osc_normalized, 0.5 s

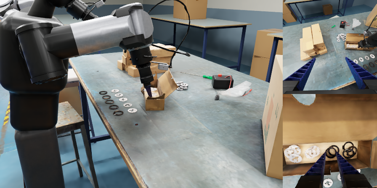R 423 -21 19, 26 -17 -95, -36 -93 7, 37. L 340 323 258, 78 -21 -59, -26 -97 -1, 103. Camera -2 -926 439, 36 86 -38, 92 -39 -1

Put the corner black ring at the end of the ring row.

[0.001, 0.001, 0.080, 0.001, -0.003, 0.000, 0.43, 0.000, 0.000, 0.000, 0.000, 0.000, 0.000, -1.00]
